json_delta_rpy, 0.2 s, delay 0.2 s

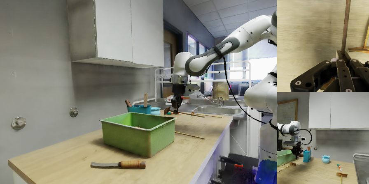R 448 -94 106, 14 4 -99, -3 100 3, 6. Camera 75 786 292, 59 -81 -6, -81 -59 -4

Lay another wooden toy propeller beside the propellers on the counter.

{"arm": {"position": {"x": -3.7, "y": -8.1, "z": -18.4}, "rotation": {"roll": -0.6, "pitch": 0.8, "yaw": -1.0}, "grip": 0.00}}
